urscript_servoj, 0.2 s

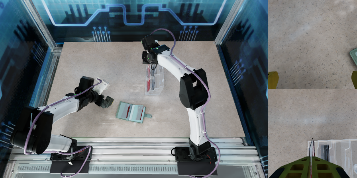R joints 27 123 107 -40 14 25, 505 -94 134, 57 2 -82, -3 -100 -4, 0. L joints -18 79 33 -4 13 14, 304 164 67, 51 -41 -76, -62 -79 1, 93. Camera -169 -12 933, 51 1 -86, 1 -100 -1
servoj([0.4657, 2.1554, 1.8640, -0.7061, 0.2529, 0.4323]) # right
rq_move(255) # right
servoj([-0.3161, 1.3780, 0.5710, -0.0715, 0.2346, 0.2461]) # left
rq_move(0) # left

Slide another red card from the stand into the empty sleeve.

servoj([0.4661, 2.1553, 1.8726, -0.7146, 0.2534, 0.4361]) # right
